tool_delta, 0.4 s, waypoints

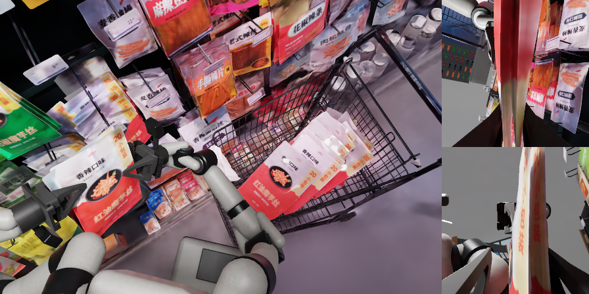R -317 709 224, -51 -73 -46, -80 20 57, 50. L -378 650 167, 58 52 63, -80 22 55, 17. Camera 1954, -10 93 35, 99 11 0

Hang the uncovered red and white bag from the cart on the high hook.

R503499446493507491501 L499499499502499499494
